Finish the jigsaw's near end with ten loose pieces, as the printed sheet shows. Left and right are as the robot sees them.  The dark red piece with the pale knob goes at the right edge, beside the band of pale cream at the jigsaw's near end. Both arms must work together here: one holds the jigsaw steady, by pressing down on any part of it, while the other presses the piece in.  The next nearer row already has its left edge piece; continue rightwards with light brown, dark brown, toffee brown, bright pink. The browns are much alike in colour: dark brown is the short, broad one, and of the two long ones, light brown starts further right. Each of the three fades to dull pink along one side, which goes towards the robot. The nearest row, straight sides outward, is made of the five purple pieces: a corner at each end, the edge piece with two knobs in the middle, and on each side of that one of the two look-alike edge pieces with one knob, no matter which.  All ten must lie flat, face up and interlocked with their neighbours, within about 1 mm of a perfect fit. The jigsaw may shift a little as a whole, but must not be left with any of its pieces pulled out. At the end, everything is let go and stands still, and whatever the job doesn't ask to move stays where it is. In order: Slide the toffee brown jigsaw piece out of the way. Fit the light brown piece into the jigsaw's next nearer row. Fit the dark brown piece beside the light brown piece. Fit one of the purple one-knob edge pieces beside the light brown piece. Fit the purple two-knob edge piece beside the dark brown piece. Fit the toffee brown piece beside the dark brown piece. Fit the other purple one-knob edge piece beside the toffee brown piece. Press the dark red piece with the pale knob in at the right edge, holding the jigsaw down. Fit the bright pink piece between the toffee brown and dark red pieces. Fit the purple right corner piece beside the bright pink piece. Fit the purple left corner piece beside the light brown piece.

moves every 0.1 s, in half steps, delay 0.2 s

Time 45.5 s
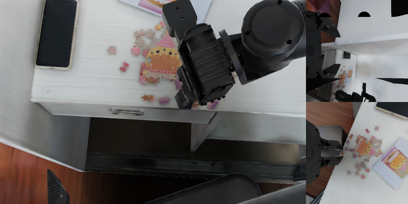C575 R523692303500600500595500532025e601596306 L443660268485526595599502514108e472609132

hold
hold
R500512500500488500500
R499526498500474500500
R500526500499482498500
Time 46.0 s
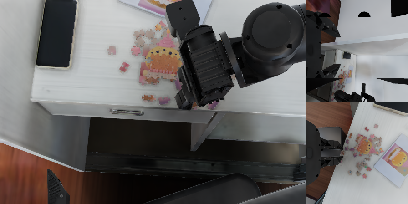C575 R522694302499600500593501537025e600597306 L443660268485526595599502514108e472609132

R501518502
R501514502
R502514499
R500510500
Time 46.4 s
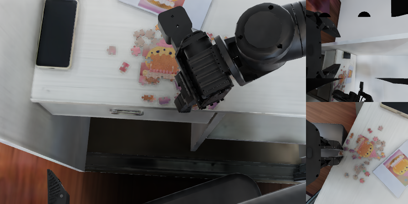C575 R522697302500600500591500541025e599598307 L443660268485526595599502514108e472609132

R500506500
R502504499500500500489
R502504499500500500489
R502504499500500500491
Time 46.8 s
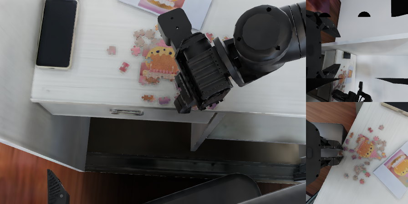C575 R523698303500600500591500541022e598598307 L443660268485526595599502514108e472609132

R500502500
R500500500
hold
R502502499500500500507
hold
R502488499
R502476499
R487476509501516502500
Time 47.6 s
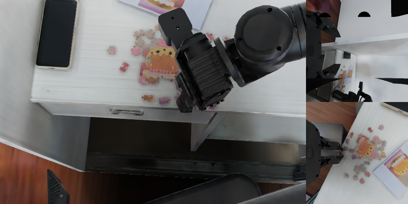C575 R523698302500600500591500542019e598598307 L443660268485526595599502514108e472609132

R472482516501532502500
R457488518500536500500
R450492518500532500500
R464494514500520500500
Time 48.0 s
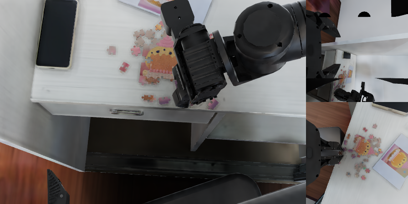C575 R517693305500600500598500521019e596599307 L443660268485526595599502514108e472609132

R473498510500516500500
R473500513500518500500
R471500511500516500500e472494508
R478498510500514500500e475490509
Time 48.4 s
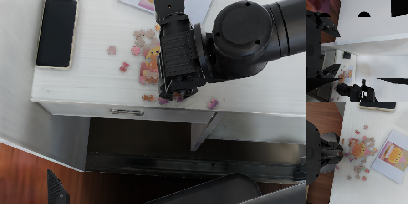C575 R511693307500600500600500508019e590600308 L443660268485526595599502514108e472609132

R483498511501508502500
R487500509501510502500
R488500508500514500500
R486498504500516500500
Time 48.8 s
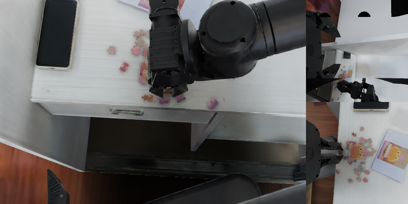C575 R508693309500600500600500500019e587600309 L443660268485526595599502514108e472609132

R484498505500516500500
R486500504500512500500
R492500503500506500500
hold
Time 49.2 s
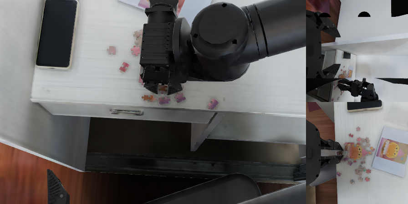C575 R505693310500600500599500490019e585601309 L443660268485526595599502514108e472609132

hold
hold
R501504509
R502510515
R501510516
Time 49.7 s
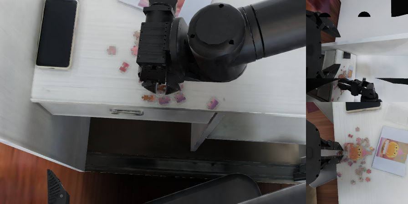C575 R505694311500600500599500489019e584602309 L443660268485526595599502514108e472609132

R502508511
R501508509
R501510509
R501510509
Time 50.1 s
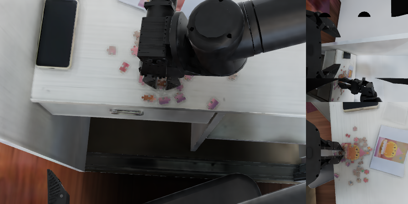C575 R505695314500600500599500489019e584602309 L443660268485526595599502514108e472609132

R502510506
R502508503
R503506501
hold
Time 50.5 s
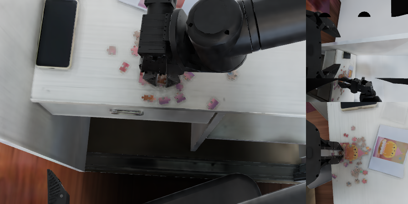C575 R506697315500600500599500489019e584602309 L443660268485526595599502514108e472609132

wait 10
R498500501
hold
hold
hold
hold
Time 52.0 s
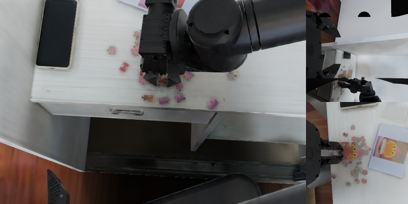C575 R506697315500600500599500489019e584602309 L443660268485526595599502514108e472609132

hold
hold
hold
hold
hold
hold
hold
hold
hold
R499498498
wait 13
R500500500500502500514
R500500500500502500505
hold
hold
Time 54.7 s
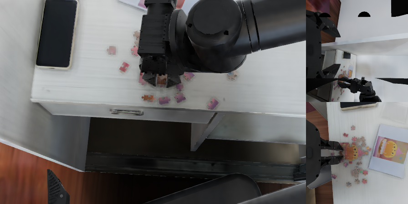C575 R506697315500600500599500488025e584602309 L443660268485526595599502514108e472609132

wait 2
R500498500
R500494500
R500494500500500500485
R502496499500500500485
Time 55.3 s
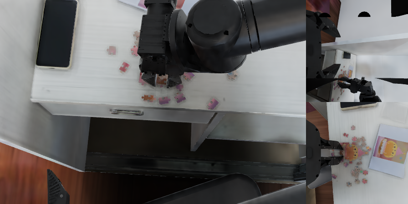C575 R505696314500600500599500488022e584602309 L443660268485526595599502514108e472609132

R501504502500500500489
R502508503
R504512500
R507514496
